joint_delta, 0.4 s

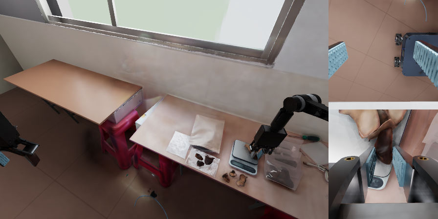R joints -16 41 -59 87 74 22, 554 -476 47, 0 0 -100, -21 -98 0, 23. L joints -22 6 -110 80 -111 152, 364 445 315, -3 1 -100, 1 -100 -1, 84. Torso joints 135. Base. Camera 107 4 764, 75 -1 -66, -1 -100 0

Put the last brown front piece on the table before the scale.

R500498493498500504501 B500500500
